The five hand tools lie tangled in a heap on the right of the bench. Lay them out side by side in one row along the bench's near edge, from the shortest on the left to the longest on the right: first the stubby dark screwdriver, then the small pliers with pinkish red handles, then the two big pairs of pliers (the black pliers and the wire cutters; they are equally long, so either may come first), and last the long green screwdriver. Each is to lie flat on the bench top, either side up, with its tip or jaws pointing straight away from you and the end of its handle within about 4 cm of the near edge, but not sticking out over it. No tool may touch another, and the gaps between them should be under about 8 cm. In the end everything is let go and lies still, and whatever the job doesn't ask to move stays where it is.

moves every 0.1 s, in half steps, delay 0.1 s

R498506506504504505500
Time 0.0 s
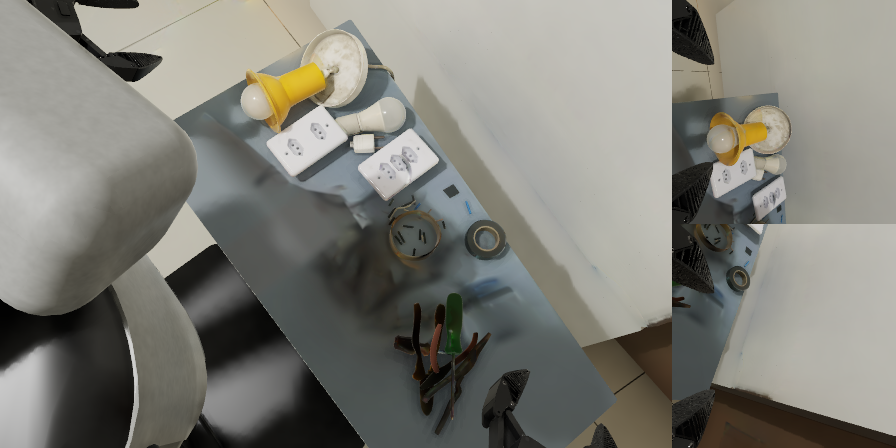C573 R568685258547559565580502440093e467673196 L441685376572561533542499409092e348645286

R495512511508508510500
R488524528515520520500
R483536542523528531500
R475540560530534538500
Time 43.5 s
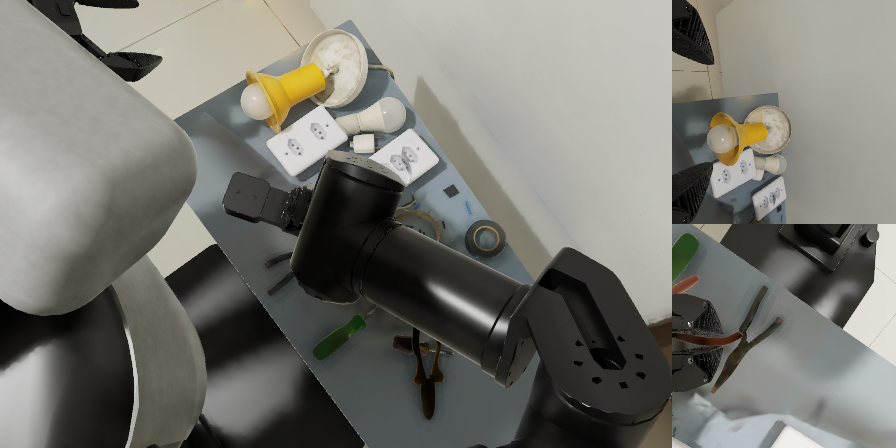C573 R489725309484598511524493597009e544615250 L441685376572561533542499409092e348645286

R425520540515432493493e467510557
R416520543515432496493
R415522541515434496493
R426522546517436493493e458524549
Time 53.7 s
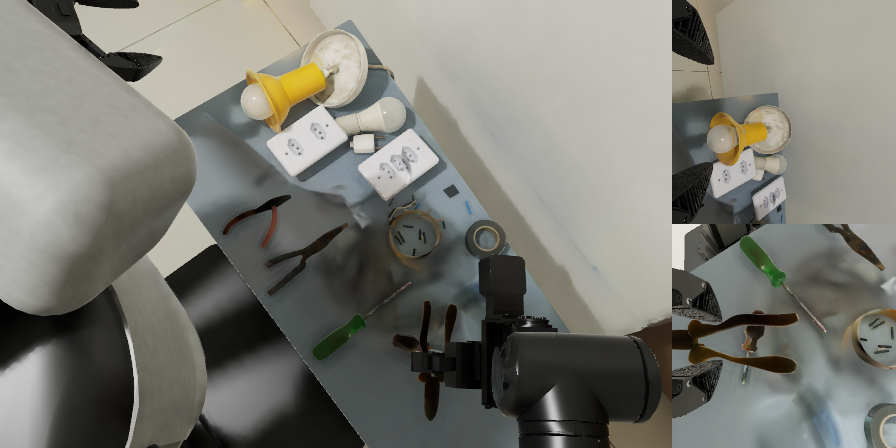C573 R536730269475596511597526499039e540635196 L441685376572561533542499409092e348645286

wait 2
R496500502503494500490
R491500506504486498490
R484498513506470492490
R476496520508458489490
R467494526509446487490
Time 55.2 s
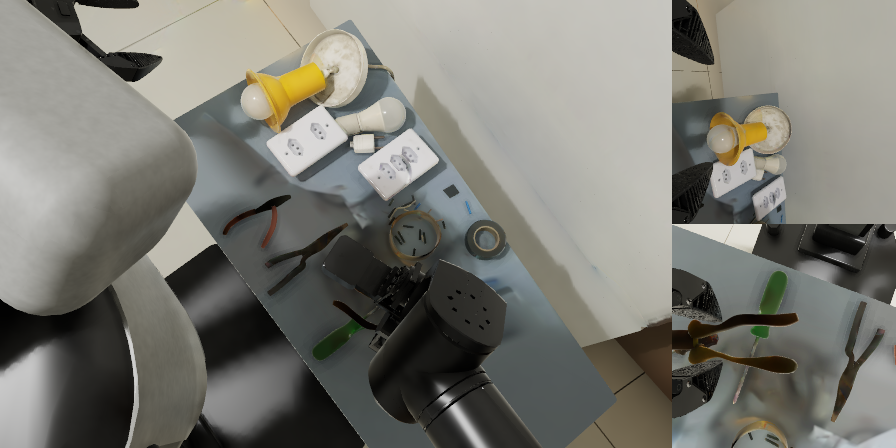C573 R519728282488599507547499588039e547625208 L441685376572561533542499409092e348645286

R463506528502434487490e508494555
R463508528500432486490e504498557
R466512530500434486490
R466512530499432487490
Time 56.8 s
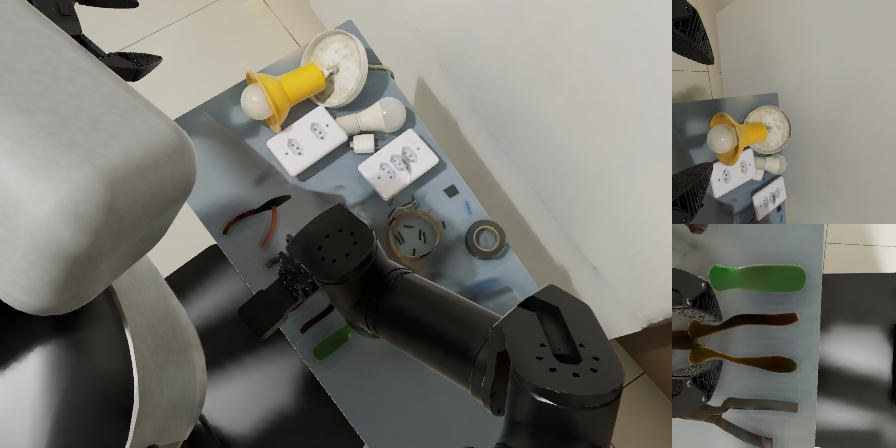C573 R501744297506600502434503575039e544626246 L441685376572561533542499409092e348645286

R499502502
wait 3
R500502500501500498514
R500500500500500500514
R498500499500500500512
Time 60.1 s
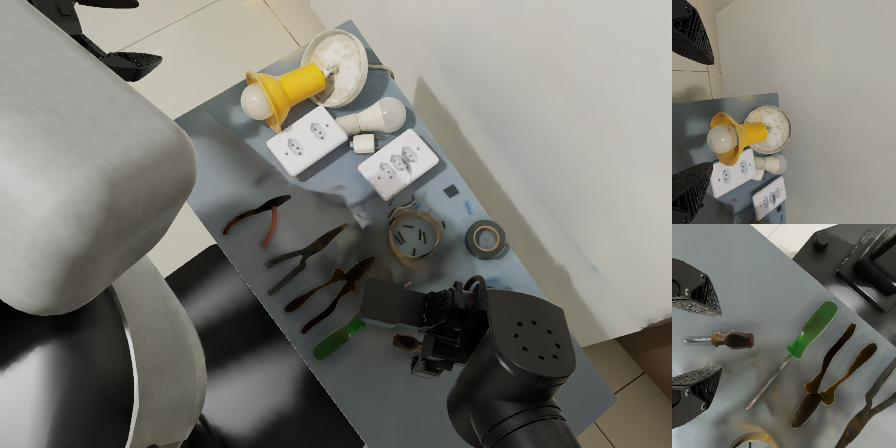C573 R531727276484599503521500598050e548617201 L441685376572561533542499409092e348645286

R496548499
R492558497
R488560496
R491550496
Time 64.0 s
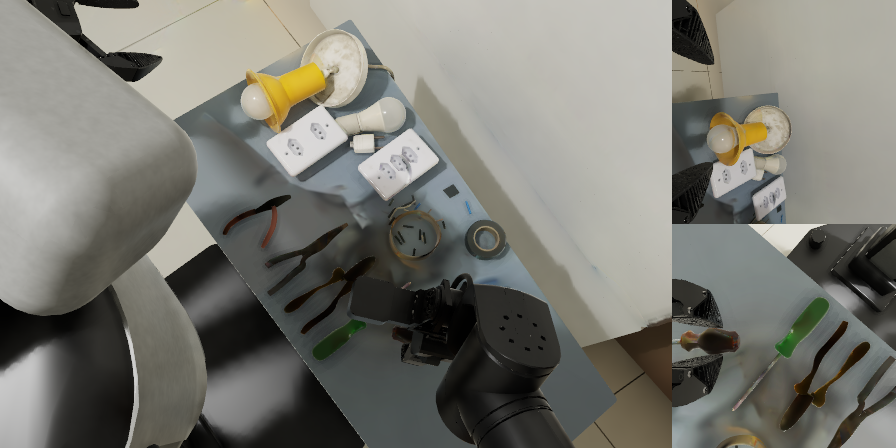C573 R527731277483598504520500598027e548619203 L441685376572561533542499409092e348645286

R409496563512472501490
R403494571513470499490
R395494573513468499490e493540566
R397494574513468499490e489544568
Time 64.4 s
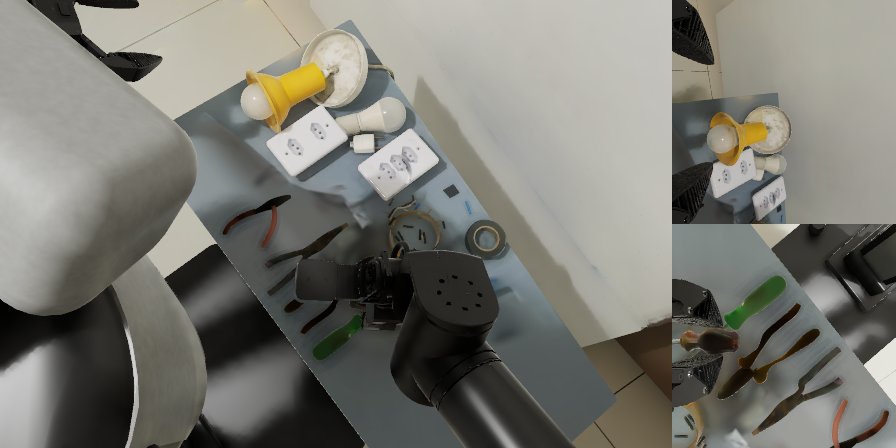C573 R510729291482598509500491600027e549624216 L441685376572561533542499409092e348645286

R392496573514470500490
R394496574514470500490
R398502572513470499490
R402506573514470498490
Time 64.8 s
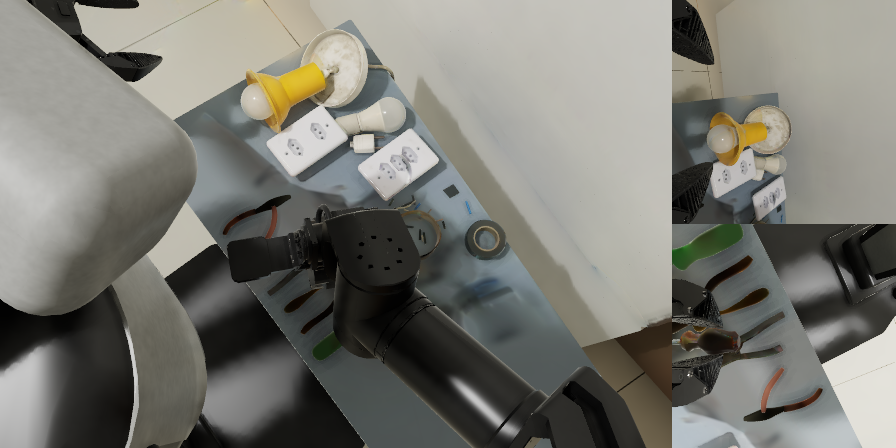C573 R489728307480597514479481596027e545631231 L441685376572561533542499409092e348645286

R400508572512470496490e458538583
R399510571512470496490e450540582
R399510573514472498490
R402510573515472496490
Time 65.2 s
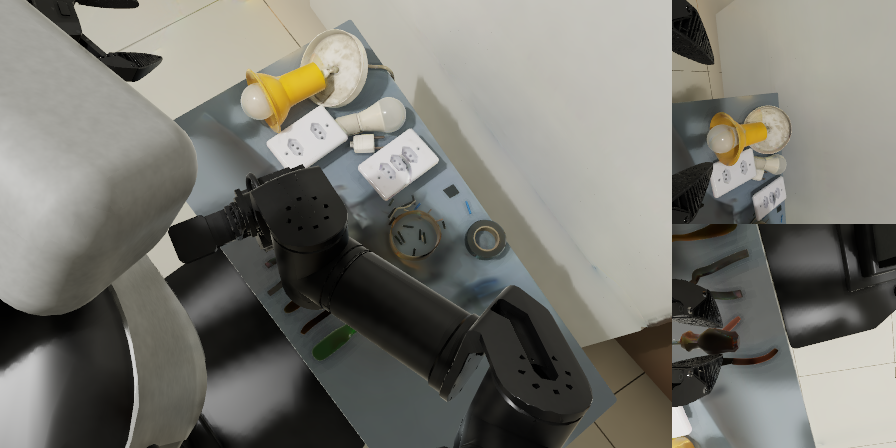C573 R469729321479596519459473587027e537637248 L441685376572561533542499409092e348645286

R417522562511476495490
R432532548508480496490e442538545
R462546530505488496490e454546514
R476554513503494500490
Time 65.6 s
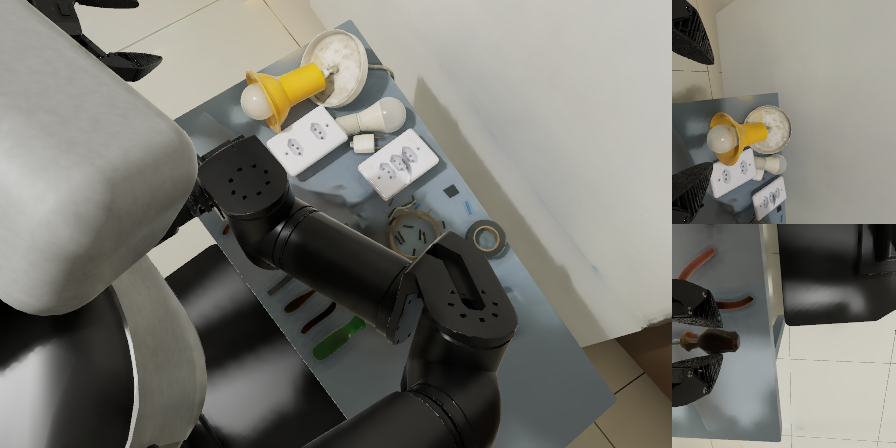C573 R455732333479595523445469577027e527641261 L441685376572561533542499409092e348645286

R490546503
R498538499
R498524499e486528485
R498516499e487528481
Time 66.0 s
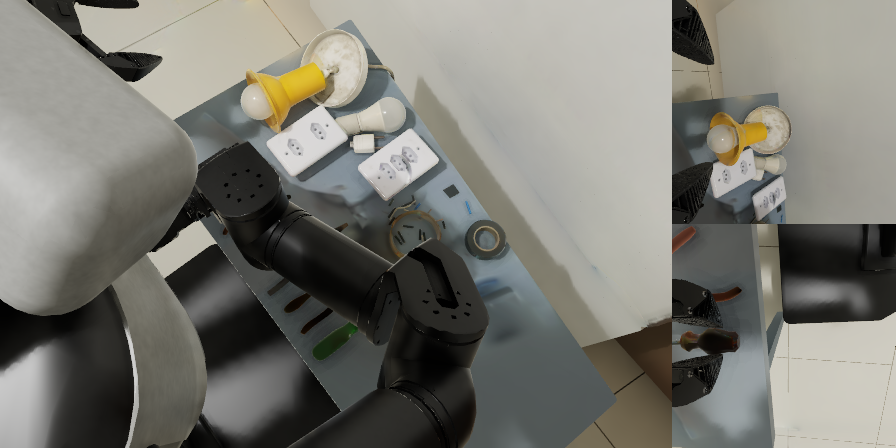C573 R453741334479595524443468575027e522647261 L441685376572561533542499409092e348645286

R496506499
hold
hold
hold
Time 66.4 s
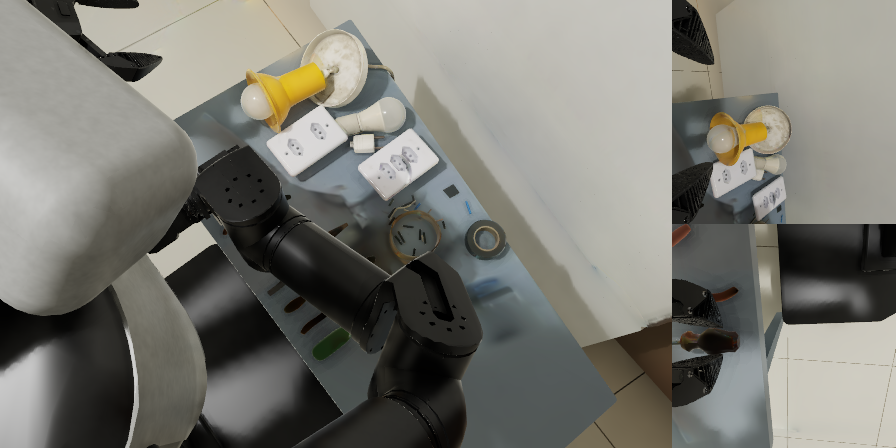C573 R452742334478595524443468575027e521650259 L441685376572561533542499409092e348645286

hold
R503502500500500500514
R503502500500500500514
R500500500500500500512
R499500502500500500505
hold
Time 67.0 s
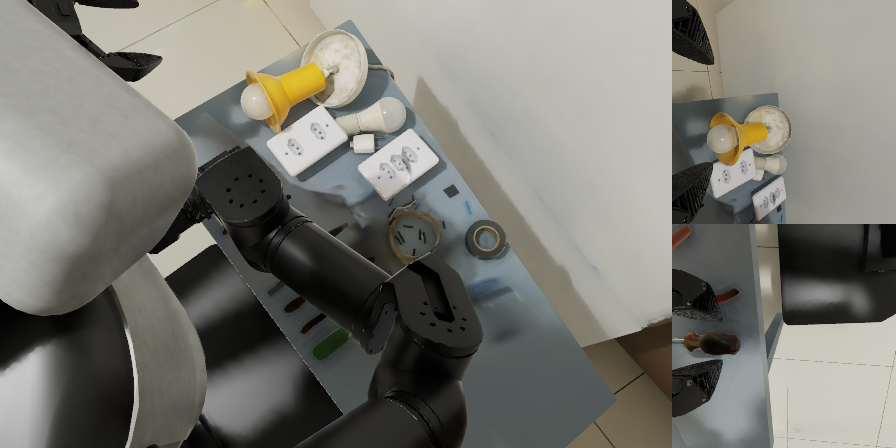C573 R452743334479595524443468576038e521650259 L441685376572561533542499409092e348645286

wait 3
R500494497
R503486495
R509468491
R515454489e520500475
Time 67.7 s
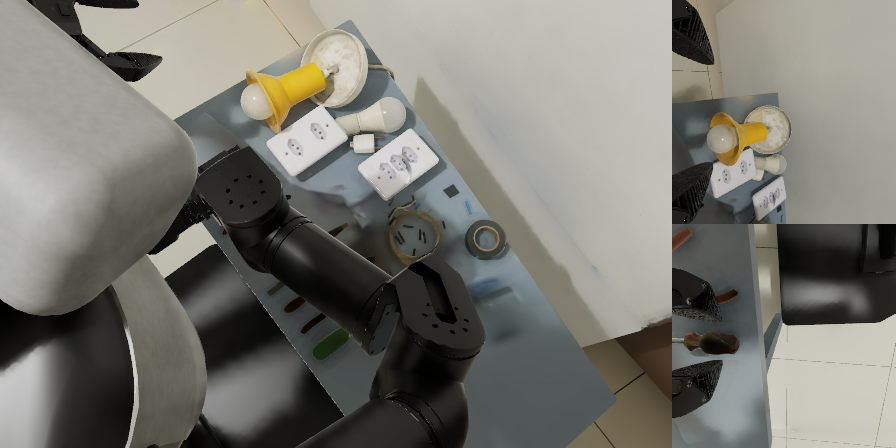C573 R453741333478595524443468575039e522650258 L441685376572561533542499409092e348645286

R531448473498500499500e532498459
R544450458497502498500
R564458440495502497500
R578466430496500495500
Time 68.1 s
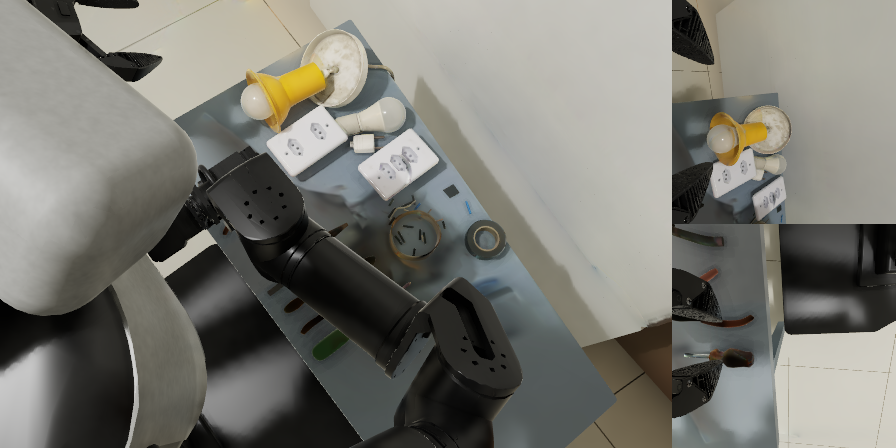C573 R460732326480596522443471576039e529648250 L441685376572561533542499409092e348645286

R590472421493500493500
R589474419493500493500
R588474417493500493500e543466408
R589476416492500494500e535466405
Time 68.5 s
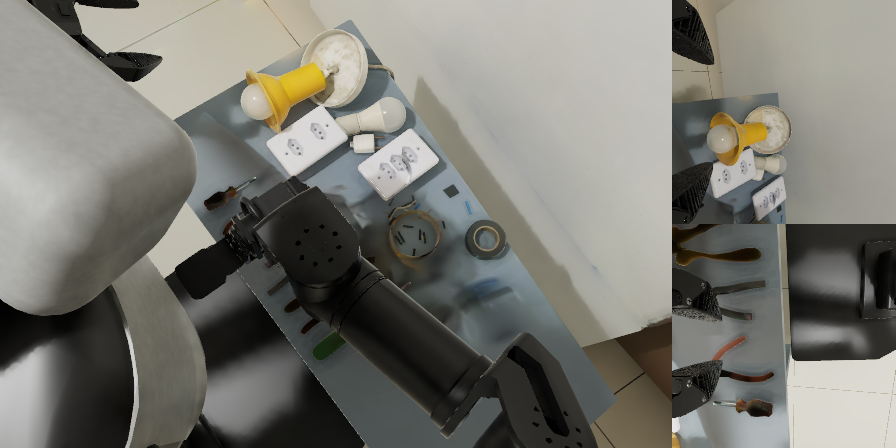C573 R477726311485597517441477578039e540641235 L441685376572561533542499409092e348645286

R588474420493500495500
R591474420495500494500
R591474420493502493500
R589474419493502493500
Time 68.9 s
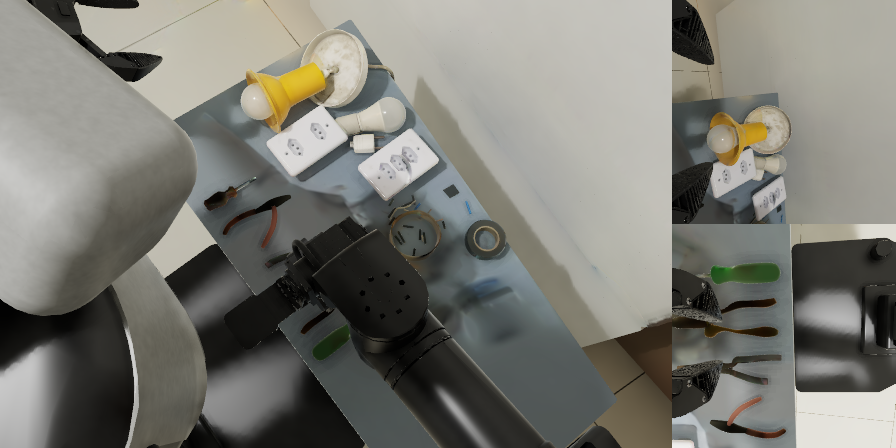C573 R495722294488599512440483578039e545632216 L441685376572561533542499409092e348645286

R589474419493500493500
R589474419493500493500e493458409
R591474420493502493500e486462412
R590476421495504494500
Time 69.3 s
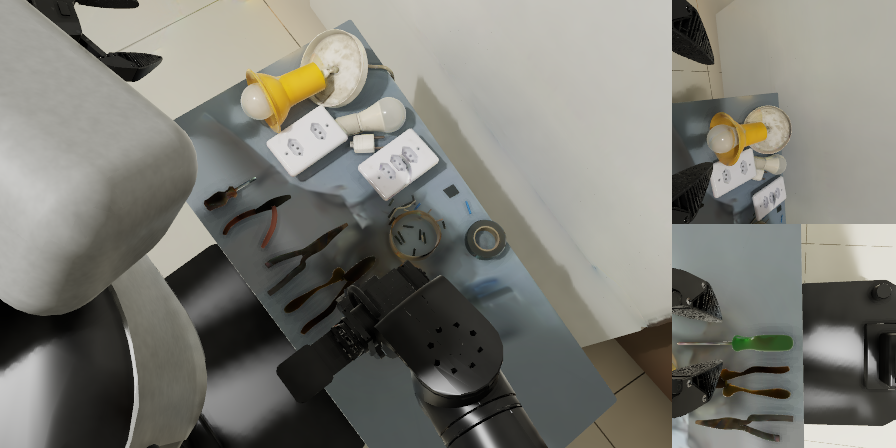C573 R512717277493600507439490579039e546623199 L441685376572561533542499409092e348645286

R591476420493502493500
R595474420493502493500
R586476431495502494500
R577480439495504494500
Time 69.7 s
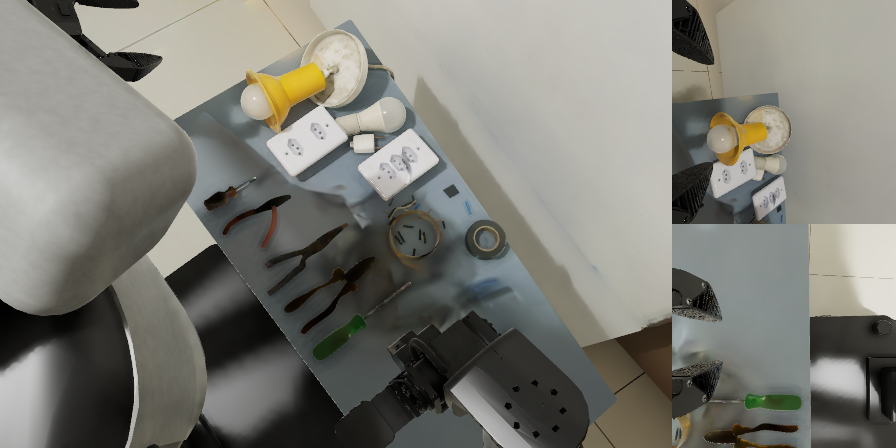C573 R530712261497600502439497579039e542615185 L441685376572561533542499409092e348645286

R552486458496502495500
R536490474
R517494490
R510496497
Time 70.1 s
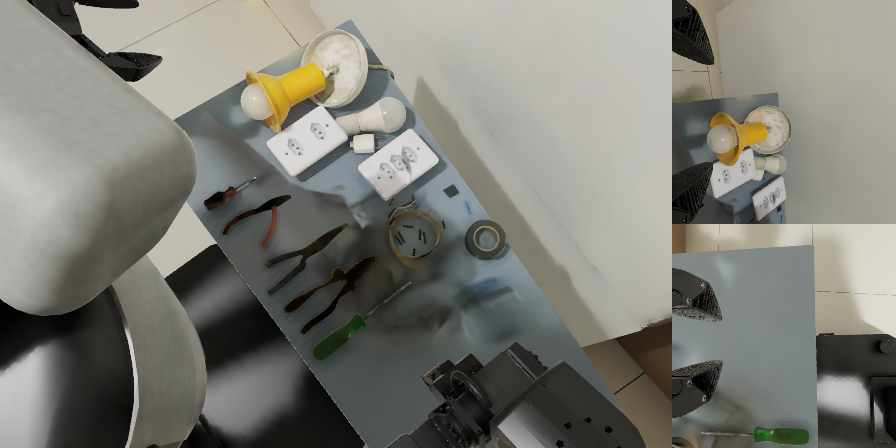C573 R539710253499600499439500579039e539612180 L441685376572561533542499409092e348645286

hold
hold
hold
hold
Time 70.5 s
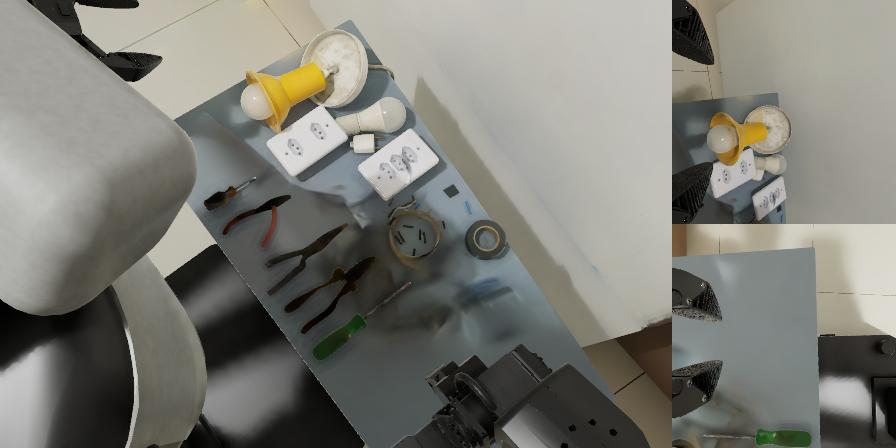C573 R539710253500600500439500579039e539611179 L441685376572561533542499409092e348645286

hold
hold
hold
hold
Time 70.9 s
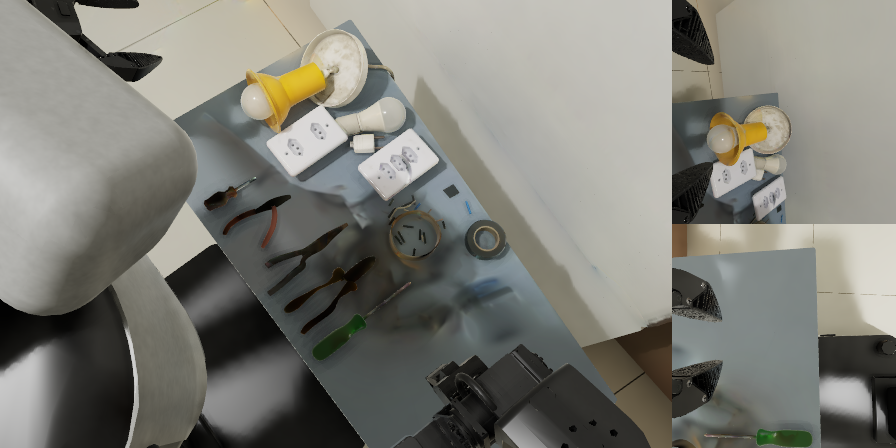C573 R539710253500600500439500580039e539611179 L441685376572561533542499409092e348645286

hold
hold
hold
hold
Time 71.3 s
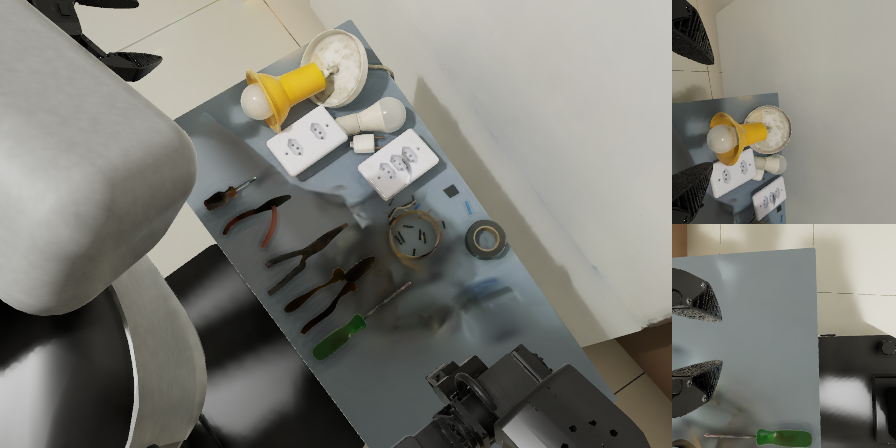C573 R539710253500600500439500579039e539611179 L441685376572561533542499409092e348645286

done
